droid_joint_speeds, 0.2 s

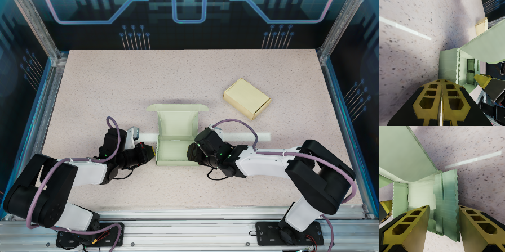R joints 50 93 41 0 9 55, 262 -31 35, 50 37 -78, -2 -90 -44, 44. L joints -20 84 19 21 25 -43, 268 131 26, 46 -62 -63, 1 -71 71, 0. Camera -163 7 951, 50 -1 -86, -1 -100 0

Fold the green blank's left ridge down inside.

[-0.01, -0.01, -0.04, 0.05, -0.02, 0.01, 0.53, 0.00, 0.00, 0.00, 0.00, 0.00, 0.00, 1.00]
